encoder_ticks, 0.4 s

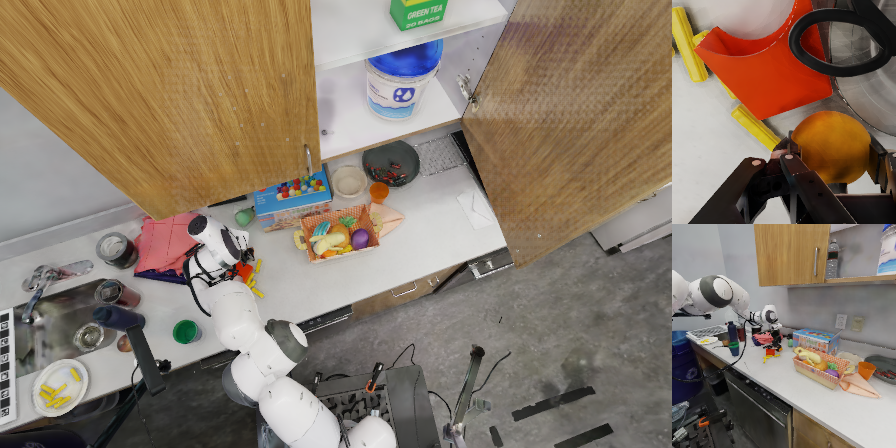R joints 37 58 -19 -68 3 120 85, 696 266 35, 3 -22 -98, 87 49 -8, 49. Camera 202 4 1356, 39 -7 -92, -17 -99 0
2465,2709,1835,1274,2087,3416,3013,49

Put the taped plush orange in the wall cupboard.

2560,2474,1775,966,1962,3568,2959,8
